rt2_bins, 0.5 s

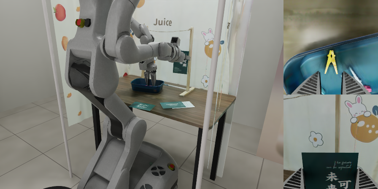R 497 -166 283, 95 16 -26, 17 -99 0, 98. L 522 75 54, 14 -3 -99, 4 100 -2, 40. Camera -693 -689 516, 77 54 -35, 57 -82 0

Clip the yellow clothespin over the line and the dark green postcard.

0 128 128 128 128 128 128 52 129 127 120 128 128 128 166
